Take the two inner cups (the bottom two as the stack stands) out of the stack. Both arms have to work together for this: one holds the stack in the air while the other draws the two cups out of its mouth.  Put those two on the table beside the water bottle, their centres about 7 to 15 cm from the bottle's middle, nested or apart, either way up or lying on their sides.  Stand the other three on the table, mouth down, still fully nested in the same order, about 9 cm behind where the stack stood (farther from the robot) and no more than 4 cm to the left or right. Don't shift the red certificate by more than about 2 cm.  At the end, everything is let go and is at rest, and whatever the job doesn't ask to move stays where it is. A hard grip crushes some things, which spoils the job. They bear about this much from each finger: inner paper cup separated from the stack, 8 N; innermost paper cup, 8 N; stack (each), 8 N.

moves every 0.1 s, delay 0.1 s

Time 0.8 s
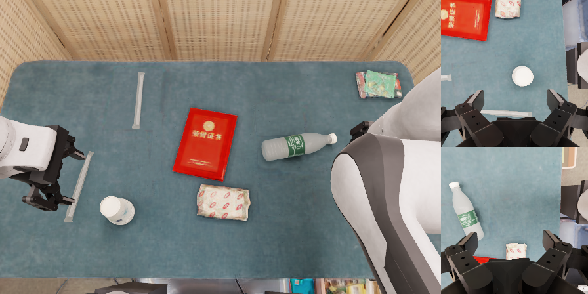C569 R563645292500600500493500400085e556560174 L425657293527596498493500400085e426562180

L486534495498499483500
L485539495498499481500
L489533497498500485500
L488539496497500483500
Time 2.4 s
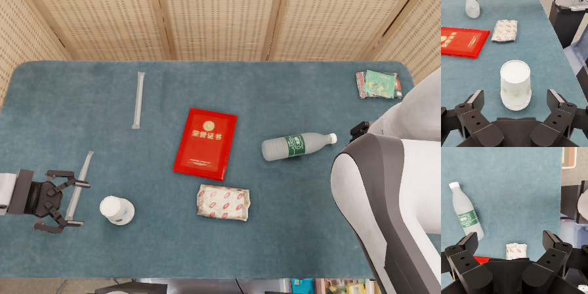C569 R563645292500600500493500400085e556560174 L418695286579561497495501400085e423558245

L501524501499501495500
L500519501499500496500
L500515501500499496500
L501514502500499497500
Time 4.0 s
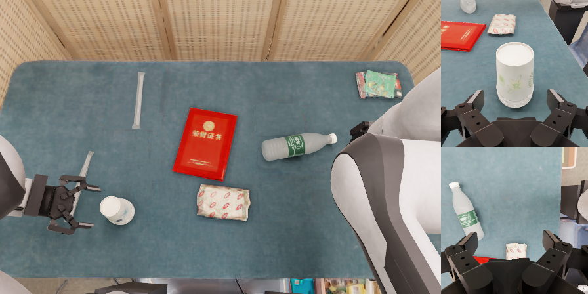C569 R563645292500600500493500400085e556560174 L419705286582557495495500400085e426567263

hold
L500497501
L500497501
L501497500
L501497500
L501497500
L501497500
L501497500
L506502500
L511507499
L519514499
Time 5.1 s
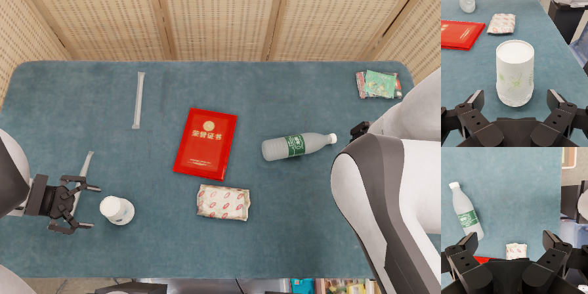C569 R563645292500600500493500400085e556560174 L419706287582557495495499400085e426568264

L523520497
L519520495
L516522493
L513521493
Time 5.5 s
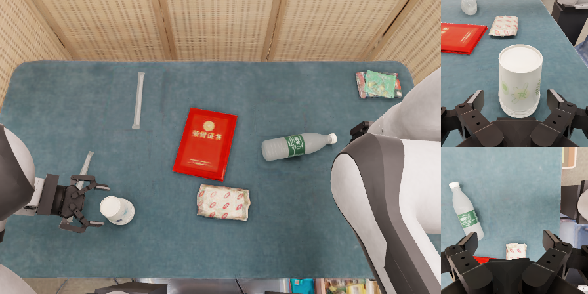C569 R563645292500600500493500400085e556560174 L425708288583556497496500400085e427568265

L512521493
L510519493499500502500
L508518493
L507517493
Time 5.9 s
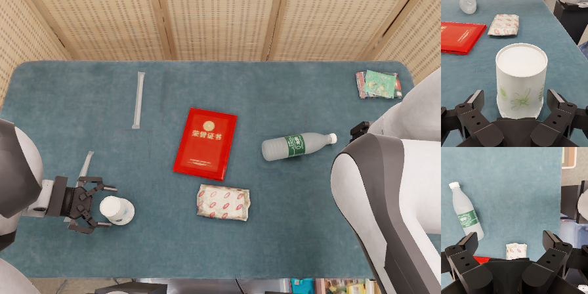C569 R563645292500600500493500400085e556560174 L429711287583555497496501400085e428569267

L507517493
L507516493499501503500
L507516493499502503500
L507515493499502503500
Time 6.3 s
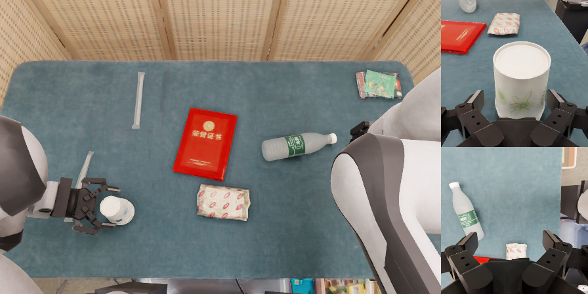C569 R563645292500600500493500400085e556560174 L431713287583556498497501400085e428570268

L505514494
L503513494
L501512494
L501511494
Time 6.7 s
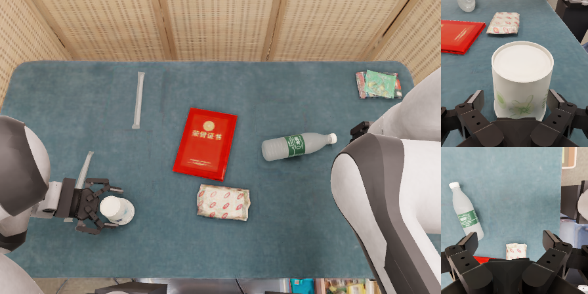C569 R563645292500600500493500400085e556560174 L432713287583556498497501400085e429570268

L501511494
L501510494
L501507495
L500504498
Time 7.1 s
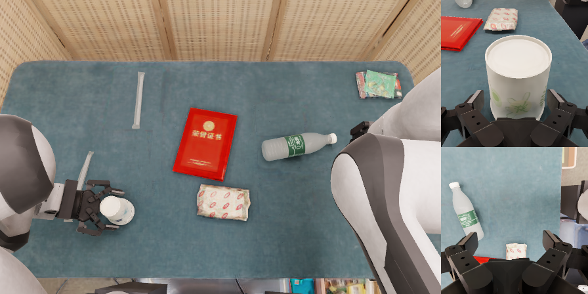C569 R563645292500600500493500400085e556560174 L433716286582557496495500400085e430571269

hold
hold
L499498502
L499498502
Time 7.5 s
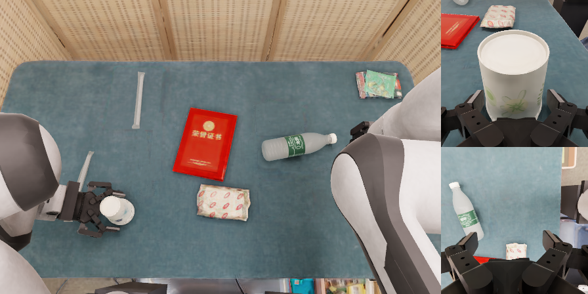C569 R563645292500600500493500400085e556560174 L433717285581558495495499400085e430572270

L499498502
L499498502
L499498502
L499498502
L499498502
L500498502
L500498501
L500498501
L500498500
L500498500500499499486
L500498500500499499486
L501498500500499499487
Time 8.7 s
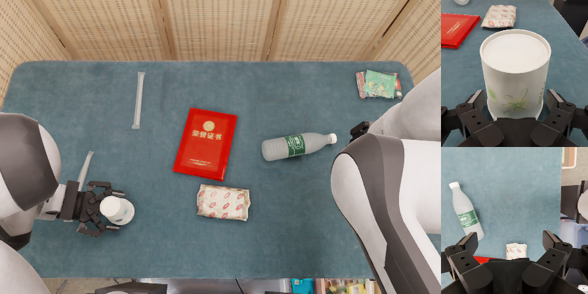C569 R563645292500600500493500400085e556560174 L432717286581558496495500400077e430572270

L502498500
L502498500
L503498500
L502498500
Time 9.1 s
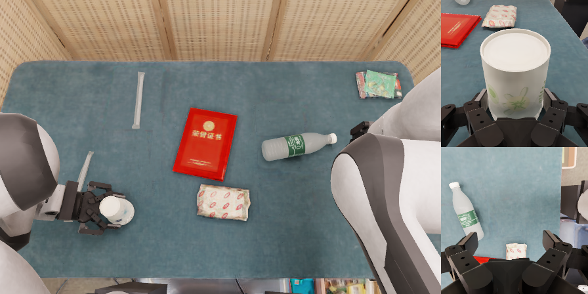C569 R563645292500600500493500400085e556560174 L432716286582558496496500400071e430572270

L502499500
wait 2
L501498500500500503500
L501497499500500505500
L503494499498500513500
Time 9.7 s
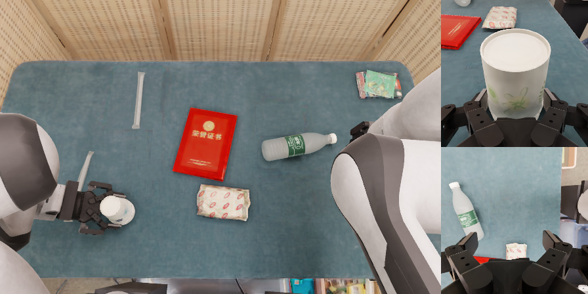C569 R563645292500600500493500400085e556560174 L432716286582557496496500400071e430571269

L505490498497500519500
L509486497496500524500
L511482496496501526500
L510483495496501526500
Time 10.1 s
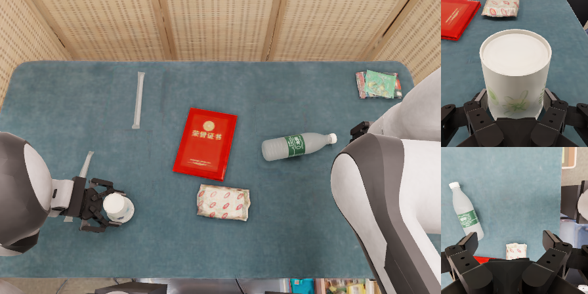C569 R563645292500600500493500400085e556560174 L433715287567574495497496400071e432564257

L510485494496501525500
L507489494497500524500
L505492494497500524500
L504495495497501523500
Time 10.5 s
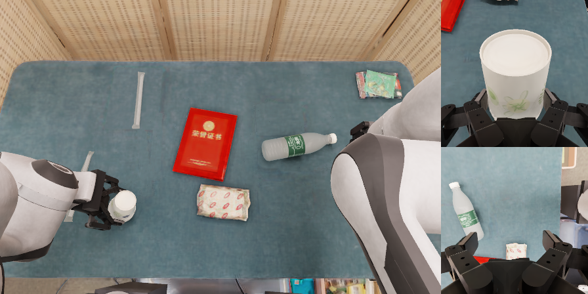C569 R563645292500600500493500400085e556560174 L434712287546588491499490400071e432556241

L504497496497501522500
L503498497498501520500
L502499497498501519500
L501500497498502518500
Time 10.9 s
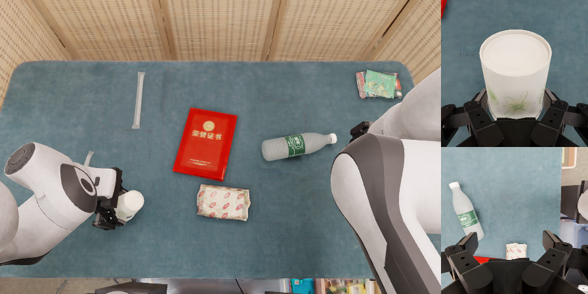C569 R563645292500600500493500400085e556560174 L435711286526596487501486401071e430554234

L500500498498501517500
L499500499499501516500
L498500499499501516500
L498500499499501516500
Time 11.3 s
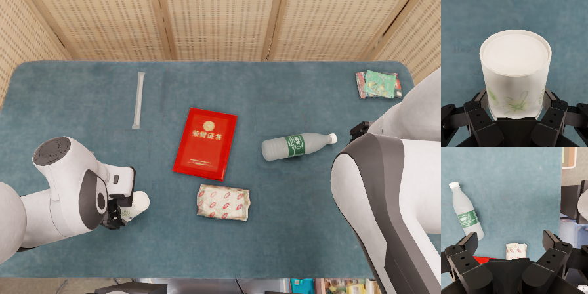C569 R563645292500600500493500400085e556560174 L435711286509598484503484401071e431554232

L498501498499501516500
L498501498499501516500
L497502498498501516500
L496503498497501517500
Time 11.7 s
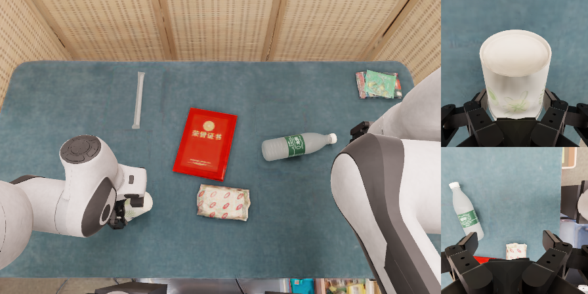C569 R563645292500600500493500400085e556560174 L435711286496599484506484402071e432554232

L495503500497501517500
L494504503496501518500
L493505504496502519500
L492507505496502519500
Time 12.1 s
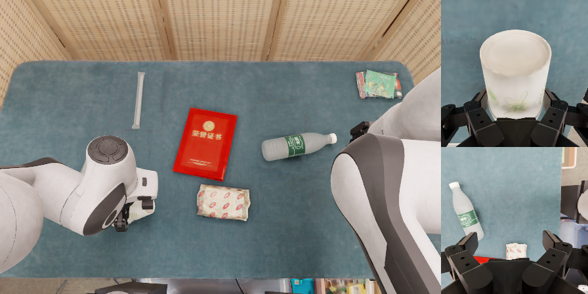C569 R563645292500600500493500400085e556560174 L435711284482596481509483402071e433554233

L493510506496502520500
L493510506496502520500
L494510507496502521500
L494507509496499522500
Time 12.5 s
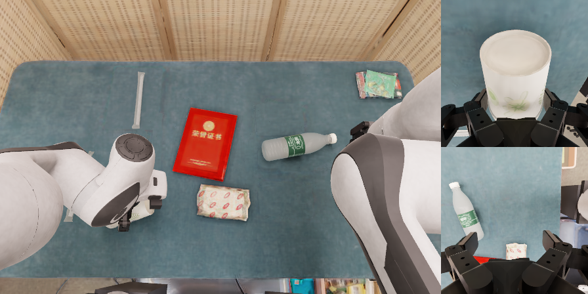C569 R563645292500600500493500400085e556560174 L434710284465591477514481403071e437555236

L493504512495496523500
L493499516495492524500
L493496520494489524500
L494487525494484519500
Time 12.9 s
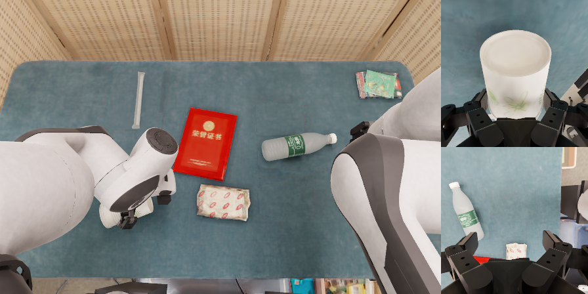C569 R563645292500600500493500400085e556560174 L432708285450581470526480405071e442557242

L497480529495480515500
L497469535496480510500
L497460540497481507500
L496465535498487504500
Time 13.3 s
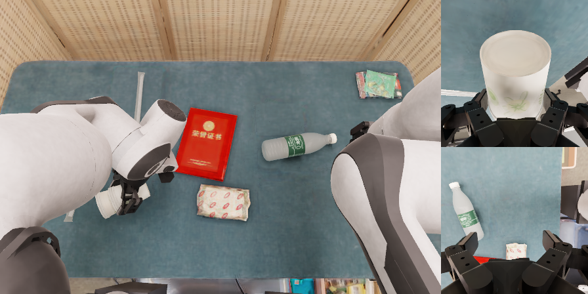C569 R563645292500600500493500400085e556560174 L431698293449574456546480413071e444558246

L497472528499492503500
L498486516498496501500
L500495507
L500500502
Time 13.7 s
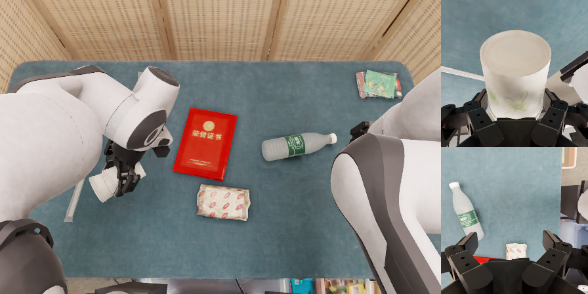C569 R563645292500600500493500400085e556560174 L430691300451574453552482417071e444558246

L499502501
L499502502
L499502502
L500502503
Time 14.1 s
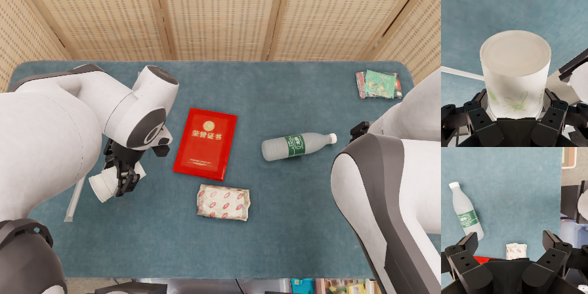C569 R563645292500600500493500400085e556560174 L430690299452574452553481417071e444558247

L500503503
L501503503
L501503502
hold
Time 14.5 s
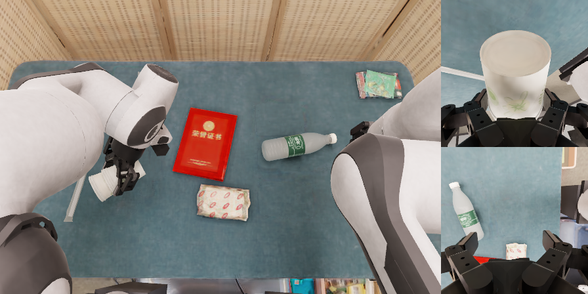C569 R563645292500600500493500400085e556560174 L430691300451573452552480417071e444559248

hold
hold
L500498499
L500498499
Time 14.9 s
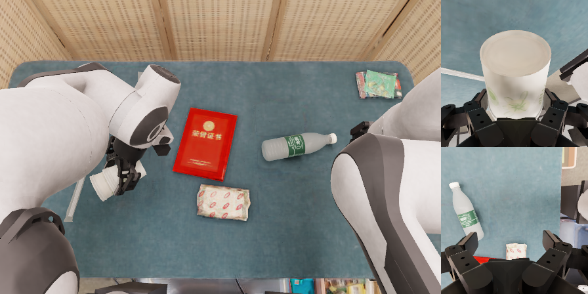C569 R563645292500600500493500400085e556560174 L430692300451572451552480417071e445560249

L500498499
L500498499
R496502503500498501500 L500498499501498500500
R492504506499496502500 L500498499501496500500
R487507511499489505500 L501498500501490500500
R482510515498483509500 L501499501501485501500
R479513519498478512500 L502499503500479502500
R478516522497476514500 L502501506500476503500
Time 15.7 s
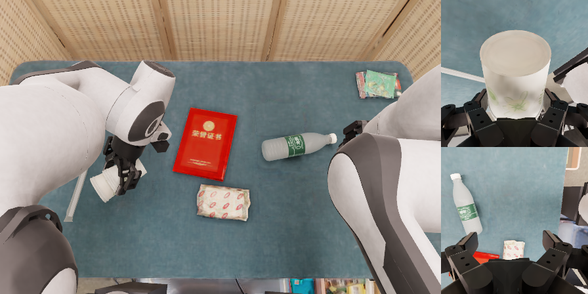C569 R560645294497600501503501400085e558560175 L431690300457573447560479423071e445560249

R477517525497475515500 L504504509499473504500
R476517527497475515500 L505506510498472504500
R476517528498475515500 L507507512497472504500
R476518528499475515500 L508507513497472504500
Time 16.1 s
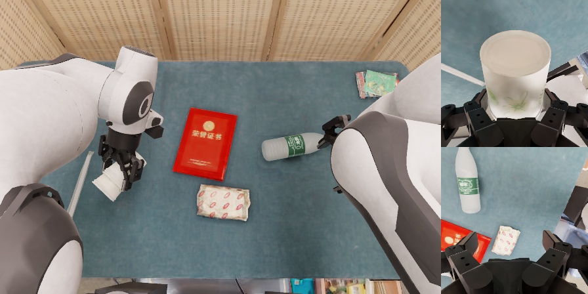C569 R554649298484599497528502404085e562557183 L434689301472572437578479441071e444561253

R476518528501475515500 L510506514497472504500
R476519527502476515500 L511506514498472504500
R475519527503476515500 L513505514498472504500
R475519527503476515500 L513504514498472504500
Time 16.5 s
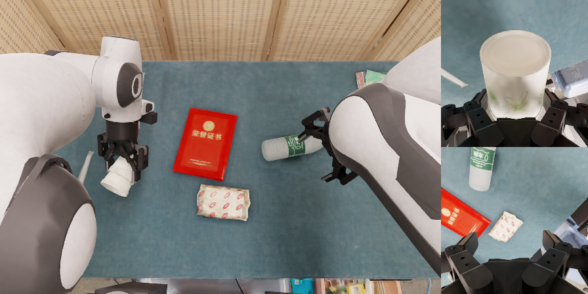C569 R547653304471595493550510414085e565554194 L438690304491571430592478466071e445565259

R475520527504476515500 L514503514498472503500
R475520528505477515500 L515503514498472503500
R475522528506477515500 L515504514498472503500
R475522527506478515500 L515504514498472503500
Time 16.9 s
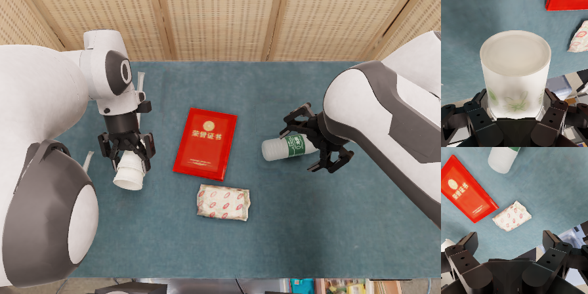C569 R539658310457589489568525431085e565553206 L445689308514570430598478497071e443566262

R475523527507478515500 L516504514498472503500
R475522526508478516500 L516504514498472503500
R474522525509478516500 L516504514498472503500
R474522523509479516500 L516505514499472503500
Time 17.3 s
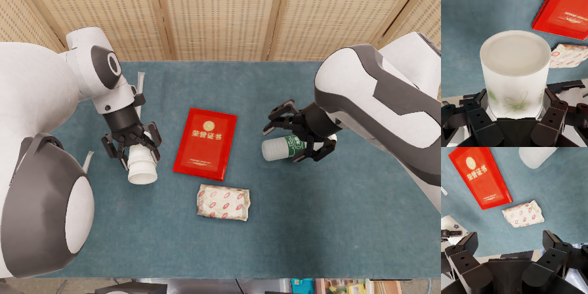C569 R532662315447584487576540448085e563553217 L451689312530569435595478521071e442567263

R474521522509479516500 L516506514499471503500
R474521521510479517500 L515506511499471503500
R474521520510480517500 L515506508499471503500
R474521519511481517500 L515504506499471503500
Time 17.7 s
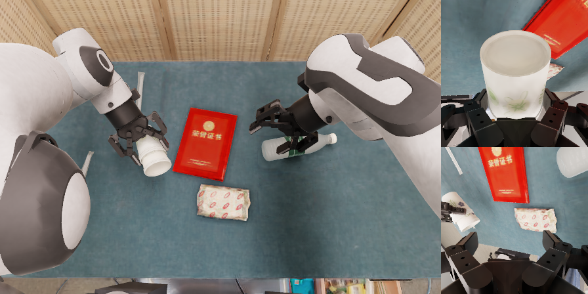C569 R524666319437576484576557469085e560555228 L458689318547569445586478547071e441567263

R474522518512482517500 L515501504499471502500
R473521518513482517500 L514498502499470502500
R472521516514482518500 L513496500499470502500
R471521515514483518500 L512496499499470502500
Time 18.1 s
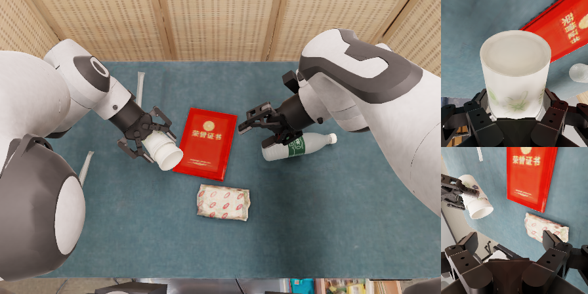C569 R517671322428567481569572491085e556558238 L464691322561568460570479569071e441565261

R472521514514484518500 L511496497499470502500
R473520513515485519500 L511496496499470503500
R475519512515486519500 L511497494499471503500
R475519511516486520500 L511497493499471503500
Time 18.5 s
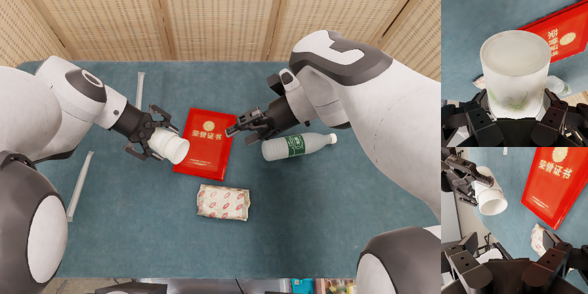C569 R508675324421557478555582514085e553562247 L468690326570568479547479586071e439562255

R476518510517487520500 L509497491498471502500
R475518509517488520500 L507497490498471502500
R476517508517489520500 L504498488498473502500
R477516507517490520500 L501498487498476502500
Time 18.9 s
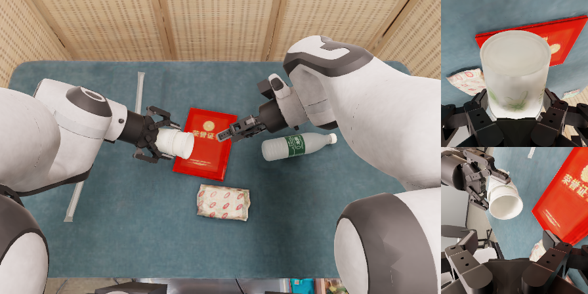C569 R501679325415546476536586535085e551567254 L471690327573568500520479596071e438559249

R483513506512493515500 L499498487498483502500
R485511506510495513500 L498497487498488502500
R487509506508496511500 L497498489498492502500
R487507505508497511500 L498498490498493502500
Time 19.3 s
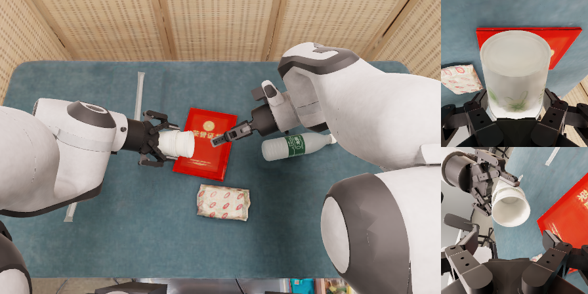C569 R496682325411537474521585548085e551571260 L472690327572568511505479598071e437557244

R488507505507497510500 L498499490499494502500
R489508504505499507500 L499500490499495502500
R490509504503499506500 L499500489499497502500
R490509504501500504500 L498500489499498502500
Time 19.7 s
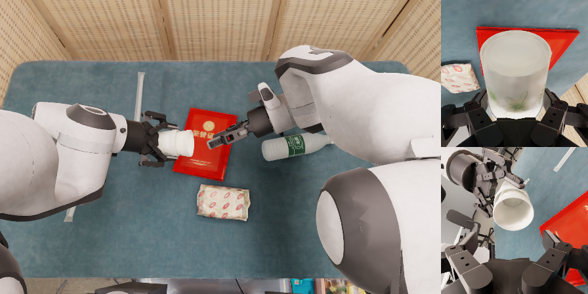C569 R493683324410533473514583554085e550572262 L472690326572568513501480598071e437556242

R491508504501500504500 L499499491499498502500
R494507505501501503500 L499498494
R496507505501501503500 L499498497
R497507506
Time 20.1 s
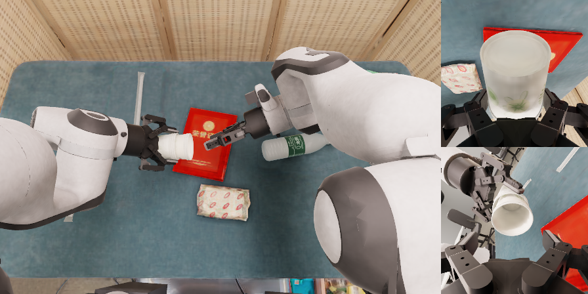C569 R491683324409532473513583555085e550573262 L471689324570570514500480598071e436556240

R497507505
R497507505 L499502501
R498507504 L499502501
R499505504 L499502501
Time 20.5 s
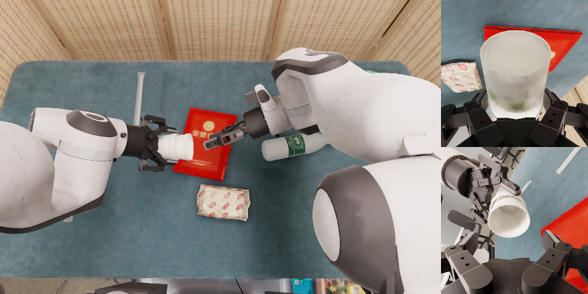C569 R491684325409531474512583555085e550573263 L472689324570570515499480598071e436555239

R500503503 L499502501
L499502501
R500497500 L499502501
R500496499 L499502501
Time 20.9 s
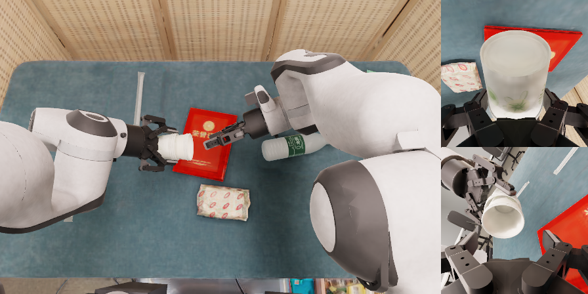C569 R490686326408531474512583555085e550575265 L471689324570570515499480598071e436555239

R500497498 L499502501
R500498498 L499502501
R500498498 L500502501
R500498498 L500502501
R500498498 L500502501
R500498498 L500502501
R500498498 L500502501
R496499498 L500502501
R491499497 L500502501
R484500497
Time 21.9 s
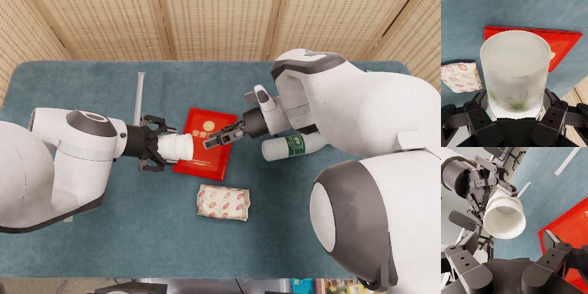C569 R490685326408530474511583555085e550575265 L471689324570570514499480598071e436556240

R478501496
R483502497
R484505497
R486505498500501497500
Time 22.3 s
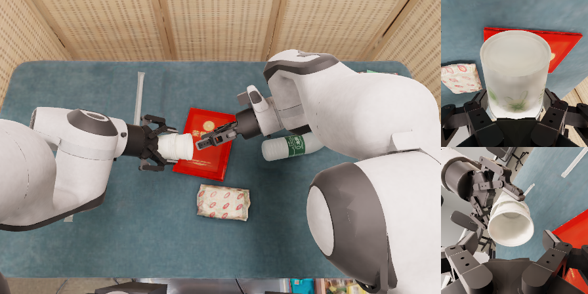C569 R484685325408528473509583555085e549575265 L471689324570570514499481598071e436556240

R490505499500501497500
R490506498500501497500
R490506499499502497500
R490506499499502497500
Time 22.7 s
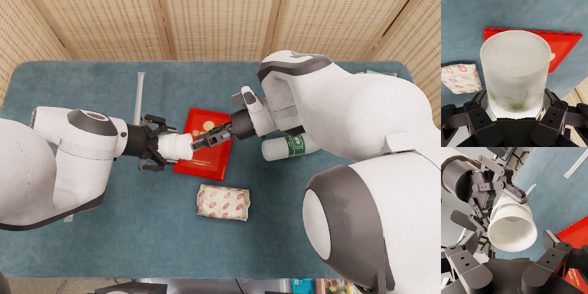C569 R481685324408529473509582556085e548575264 L471689324570570514500481598071e436556240

R489506498499501497500
R489507497499501497500
R490507498499501497500
R492507498499502497500
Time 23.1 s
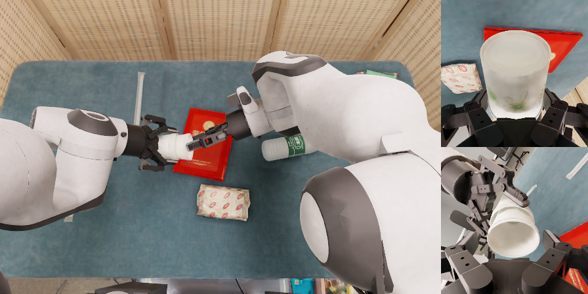C569 R479685324408529473509582556085e547575264 L471689324570570514500481598071e436556240

R494507499499502497500
R496507499499502497500
R498506499498502497500
R498506499498502497500
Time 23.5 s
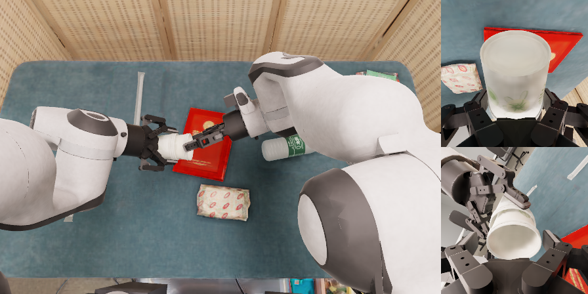C569 R477685324408529473509582556085e546575264 L471689324570570514500481598071e436556240

R499506499498502497500
R499506499498501497500
R499505498
R499503499
R499502500
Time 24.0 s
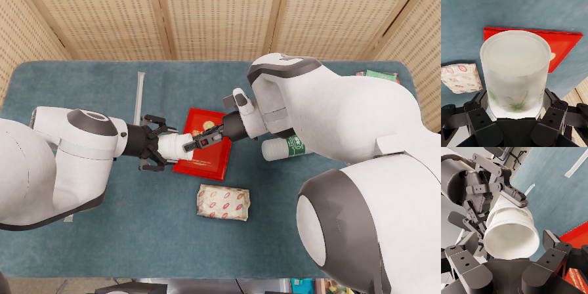C569 R477686323408530473511583555085e546575264 L471689324570570514500481598071e436556240

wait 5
R501499501
R500498502
R500498501
R500498501
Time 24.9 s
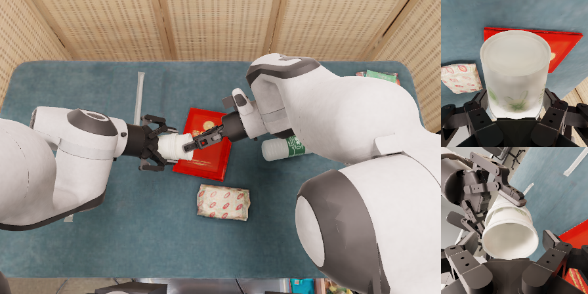C569 R477687323409531474512583555085e546575264 L471689324570570514500481598071e436556240

R500498501501500501486
R499498501501500501486
R499498501501500501486
hold
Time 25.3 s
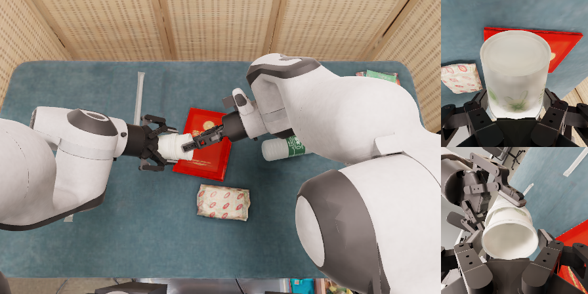C569 R477687324409531474512583555071e546575264 L471689324570570514500481598071e436556240

hold
hold
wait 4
R501499500
R502499500
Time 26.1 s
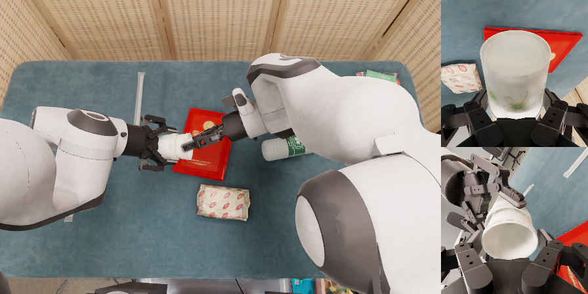C569 R477686324408531474512582555071e546575264 L471689324570570514500481598071e436556240

R506498499
R511498499
R521497499
R530496498
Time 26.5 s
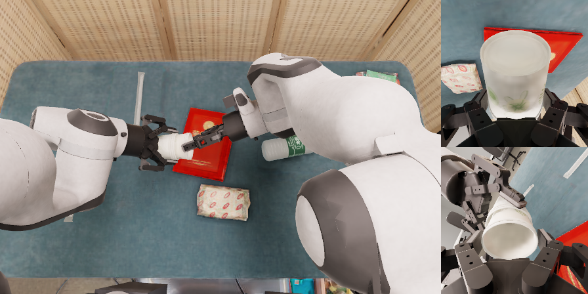C569 R478686324408530474512582556071e546575264 L471689324570570514500481598071e436556240

R527496497
R530497495
R529498492
R528498490499498498500
